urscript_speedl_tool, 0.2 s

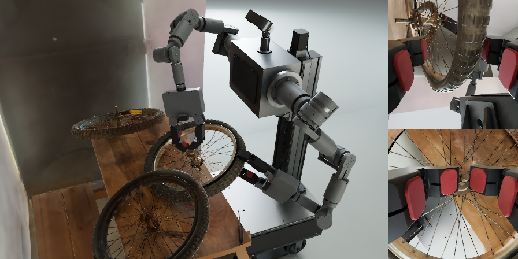R -7 1139 1498, 17 95 -27, -93 24 26, 3. L 195 1166 1454, -85 -37 38, 23 -90 -37, 106. Camera 1285, 0 56 83, 100 0 0

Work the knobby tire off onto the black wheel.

speedl(in_tool([0.007, -0.005, -0.005, -0.01, -0.02, -0.03]), a=5) # right
rq_move(255) # right
speedl(in_tool([0.004, -0.024, -0.010, 0.00, 0.00, 0.00]), a=5) # left
rq_move(0) # left
